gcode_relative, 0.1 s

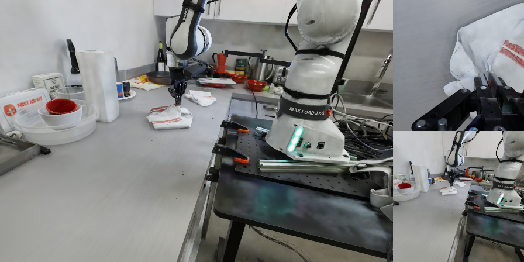R 434 -245 84, -3 -10 -99, 25 96 -11, 9. Camera 179 567 373, 17 -87 -45, -97 -23 7

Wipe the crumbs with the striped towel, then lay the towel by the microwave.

G91 G1 X-0.1 Y0.7 Z2.9 A0.0 B0.0 C0.0 S0.0
